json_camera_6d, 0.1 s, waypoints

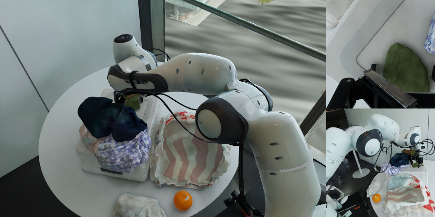R -139 -17 1083, 1 66 75, -88 36 -31, 84. Camera 969, 0 -65 -76
{"arm": {"position": [-0.139, -0.017, 1.083], "rotation": [0.472, 0.659, -0.586, -0.882, 0.359, -0.306], "gripper": 0.084}}

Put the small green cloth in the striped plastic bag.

{"arm": {"position": [-0.139, -0.017, 1.083], "rotation": [0.482, 0.662, -0.574, -0.876, 0.362, -0.318], "gripper": 0.084}}
